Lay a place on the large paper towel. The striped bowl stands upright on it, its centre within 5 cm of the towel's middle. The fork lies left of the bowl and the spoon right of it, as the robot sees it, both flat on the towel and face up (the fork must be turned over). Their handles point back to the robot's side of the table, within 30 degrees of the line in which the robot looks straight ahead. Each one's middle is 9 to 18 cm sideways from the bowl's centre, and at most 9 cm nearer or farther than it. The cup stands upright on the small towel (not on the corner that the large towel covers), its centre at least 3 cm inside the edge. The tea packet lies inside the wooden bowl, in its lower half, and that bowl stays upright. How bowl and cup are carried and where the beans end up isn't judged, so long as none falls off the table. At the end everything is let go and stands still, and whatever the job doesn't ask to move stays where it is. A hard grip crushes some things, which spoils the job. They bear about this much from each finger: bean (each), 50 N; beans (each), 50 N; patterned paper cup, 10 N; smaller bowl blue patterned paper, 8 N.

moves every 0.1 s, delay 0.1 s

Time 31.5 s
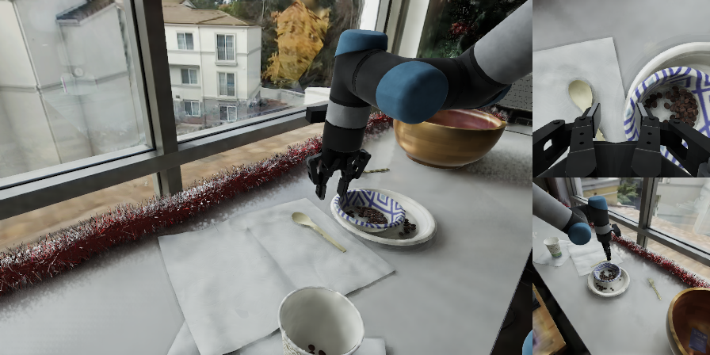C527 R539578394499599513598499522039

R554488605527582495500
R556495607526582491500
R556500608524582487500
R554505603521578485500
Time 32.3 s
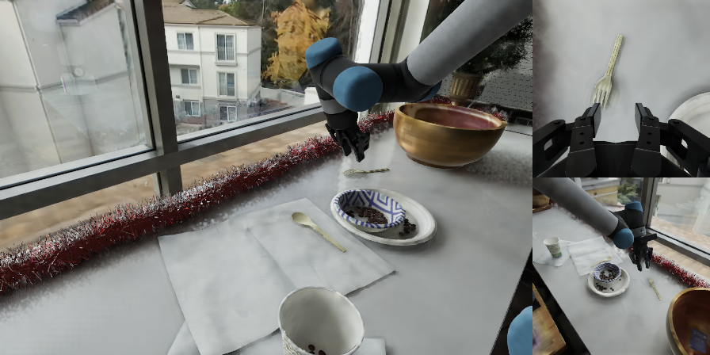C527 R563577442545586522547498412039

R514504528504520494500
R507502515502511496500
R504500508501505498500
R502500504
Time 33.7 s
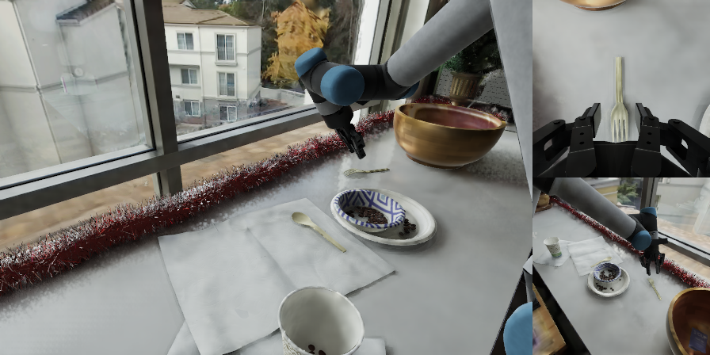C527 R568580452556582514526500403039

R504538499
R503534498
R502525498
R501516498
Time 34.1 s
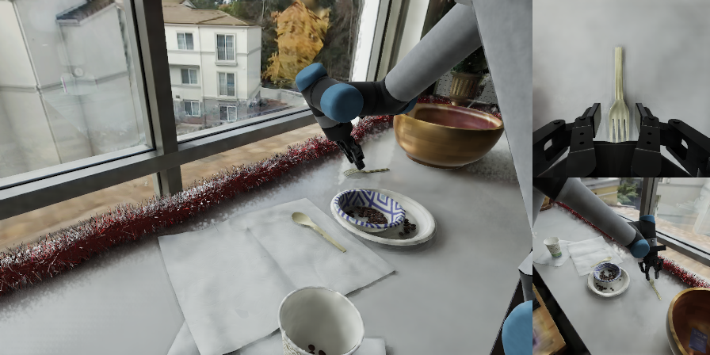C527 R569589452555582515526500403039

R501510498500499500491
R500506498500499500491
R500504498500499500491
R500502498
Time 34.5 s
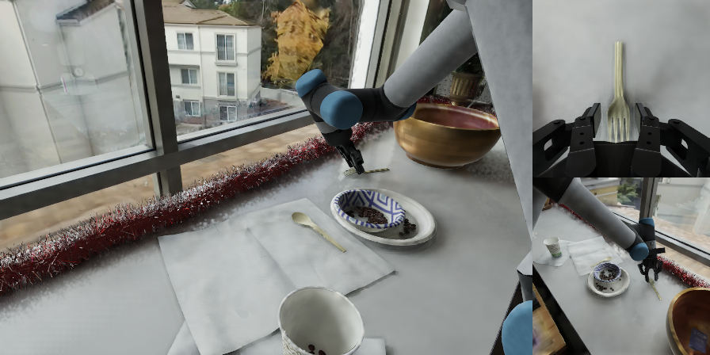C527 R569591452555582515527500404034

R500502498500500500480
R500501499500500500483
R500501499500500500483
R500500500500500500483
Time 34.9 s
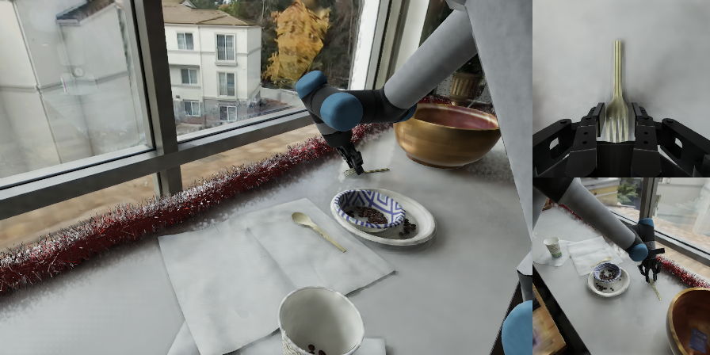C527 R569592451555582516527500404024

R500491500500500500489
R500483500500500500489
R500470500500500500489
R500459501
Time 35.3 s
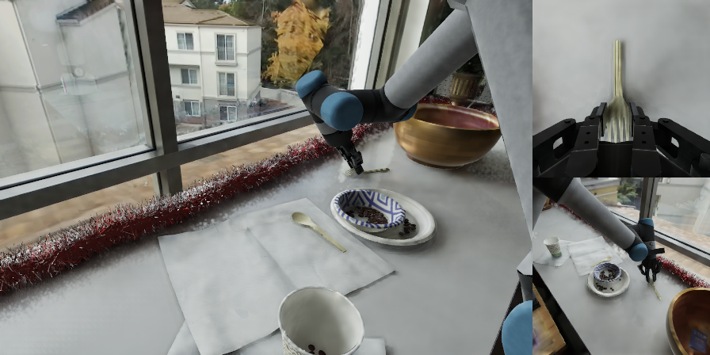C527 R570591451555582515527500404024

R499457502
R499458502
R499467502
R499476502
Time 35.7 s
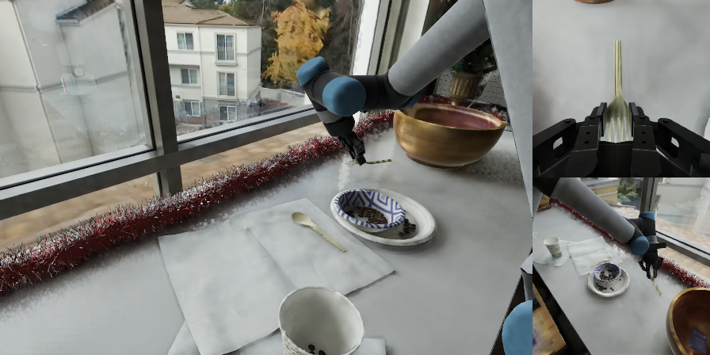C527 R570583451556582515527499404024

R499483503
R499488503
R499492503
R499495502
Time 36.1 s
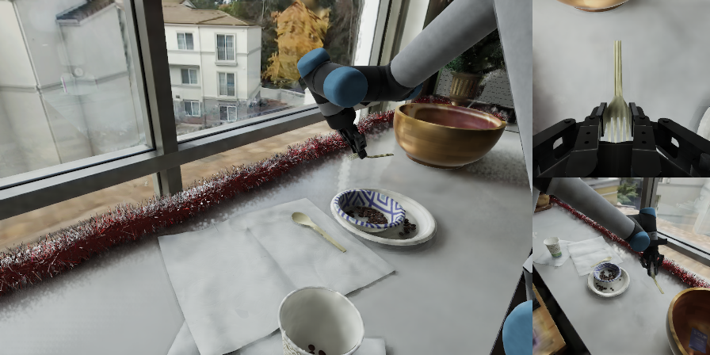C527 R570579451555582515527500404024

R500498501
hold
R500502500
R500503500
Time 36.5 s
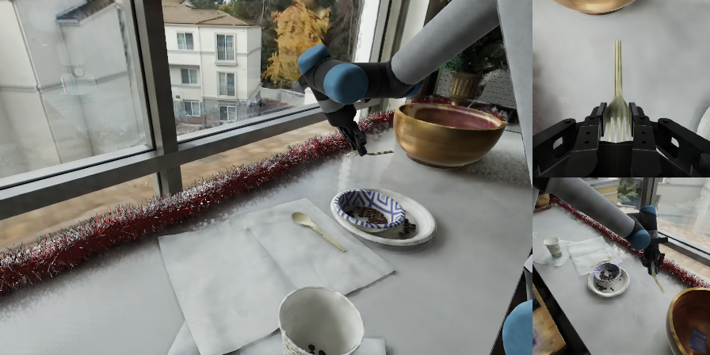C527 R569577452555582516527501404024

R500503500
R500503499
R500503499
R500503499
R500503499
R500503499
R500502499
R500502499
hold
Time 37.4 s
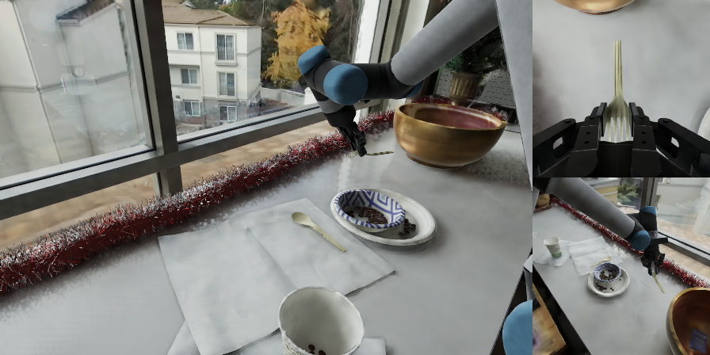C527 R569578452555582516527500404024

hold
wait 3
R498491490498495505490
R497482480497490510490
R494467461493481518490
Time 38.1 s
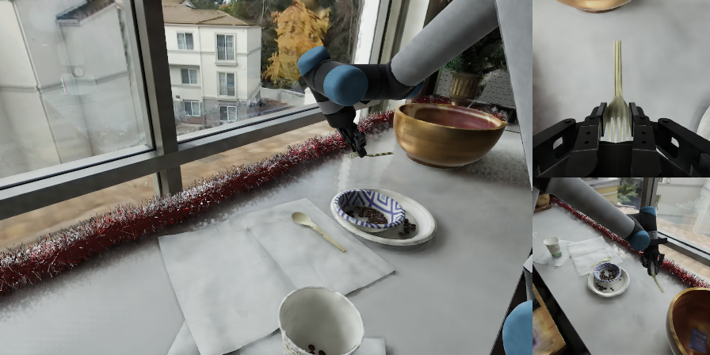C527 R569578450554583515529499404024

R492453445490472526490
R490444428484464532490
R488438415480458537490
R487439405474454538490
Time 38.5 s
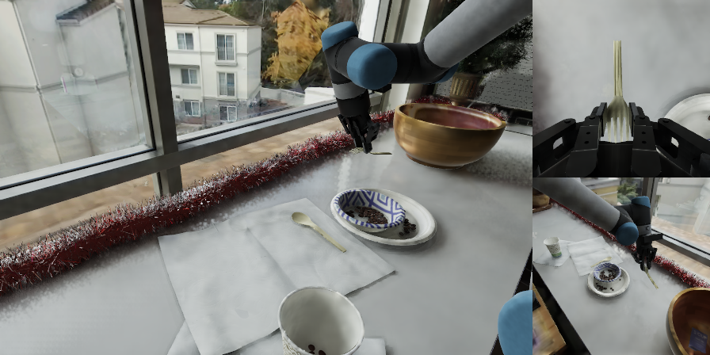C527 R568570438535593516547497412024

R486441399469451538490
R485448395464449536490
R486454393460449533490
R486463392456449528490
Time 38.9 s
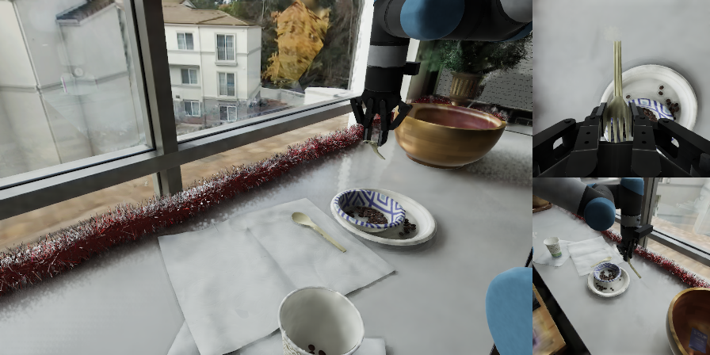C527 R564556411499600492582496443024

R488469393453449524490
R489478394451449518490
R491485395449449513490
R492496396447449506490
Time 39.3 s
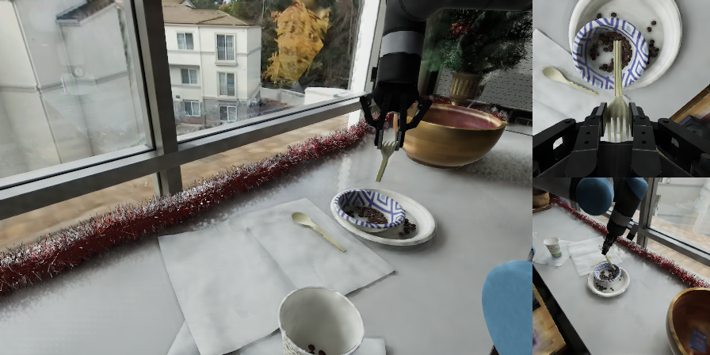C527 R562550385495587451599497484024

R493504398447448500490
R494515400447448493490
R495524402449448488490
R495533407453450483490
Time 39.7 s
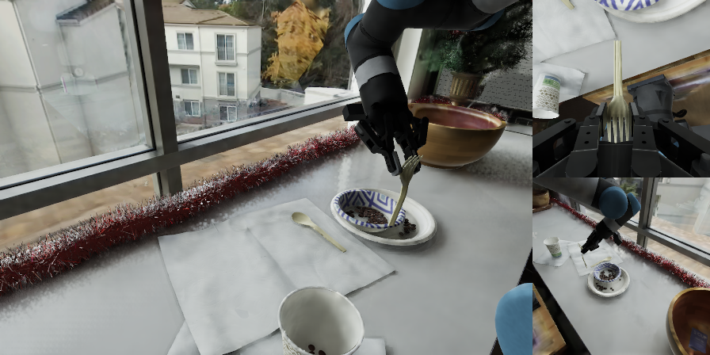C527 R560552363519562424597498523024

R496540410457452479490
R497544428466461481490
R498547444474469483490
R493543470484480489490
